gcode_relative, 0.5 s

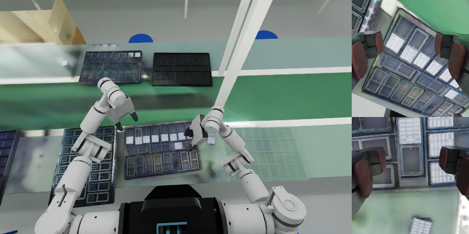R 467 -115 59, -1 28 -96, 100 -1 -2, 101. L 583 278 159, 1 -1 -100, 55 -84 1, 102. Camera 48 -6 1288, 45 -3 -89, -5 -100 1

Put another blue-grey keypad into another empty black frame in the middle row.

T1 G91 G1 X9.5 Y-49.1 Z12.4 A4.4 B-2.4 C-2.4 S101.0
T2 G91 G1 X0.0 Y0.0 Z0.0 A0.0 B0.0 C0.0 S101.3
